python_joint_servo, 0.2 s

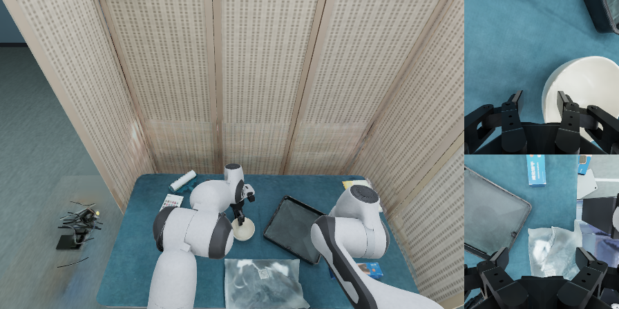R joints 0 -40 -1 -153 1 113 45, 334 -245 314, 1 2 -100, -100 1 -1, 85. L joints -12 37 -3 -102 -10 126 13, 571 65 43, -25 -11 -96, -88 -39 28, 44. Camera -50 78 1161, 69 3 -72, 5 -100 1
right.servo_j([0.007, -0.707, -0.009, -2.669, 0.018, 1.969, 0.785])
right.gripper.move(0.085)
left.servo_j([-0.215, 0.649, -0.052, -1.781, -0.174, 2.201, 0.229])
left.gripper.move(0.044)

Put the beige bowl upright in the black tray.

left.gripper.move(0.004)
